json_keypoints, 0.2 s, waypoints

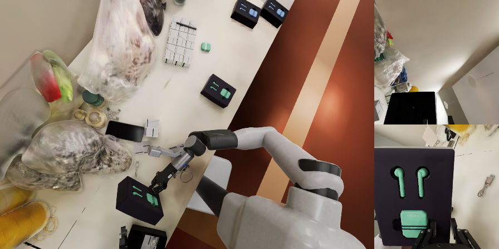R 361 4 128, 40 89 -20, 29 -33 -90, 24. L 407 133 230, 33 -90 30, -28 21 94, 35. Camera 409 -186 782, -15 -18 -97, -93 -31 20
{"right": {"points": [313.1, -102.9, 152.8, 354.9, 11.6, 148.2, 367.5, -3.1, 108.6]}, "left": {"points": [366.9, 240.5, 194.2, 398.6, 138.9, 256.1, 414.4, 127.3, 204.2]}}

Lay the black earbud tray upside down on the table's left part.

{"right": {"points": [318.8, -84.0, 148.1, 365.0, 26.7, 137.9, 370.5, 20.9, 119.6]}, "left": {"points": [361.1, 230.8, 192.9, 391.9, 129.0, 255.2, 407.1, 116.9, 202.8]}}
